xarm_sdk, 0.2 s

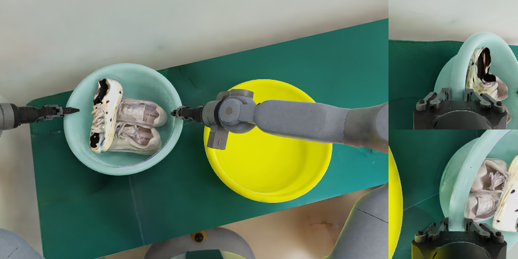R 516 43 134, 33 54 -78, 4 81 58, 28. L 549 369 138, 29 -67 -68, -11 -73 67, 28. Camera 162 13 1085, 30 -2 -95, -7 -100 0
right.set_servo_cartesian([516.5, 43.4, 134.4, 143.3, 14.4, 166.9])
right.set_gripper_position(227)
left.set_servo_cartesian([549.3, 369.1, 137.6, 135.5, -16.7, 7.0])
left.set_gripper_position(228)

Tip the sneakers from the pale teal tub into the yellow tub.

right.set_servo_cartesian([523.4, 32.5, 160.6, 142.9, 14.1, 168.9])
right.set_gripper_position(0)
left.set_servo_cartesian([545.5, 357.2, 162.1, 135.5, -16.8, 8.9])
left.set_gripper_position(0)
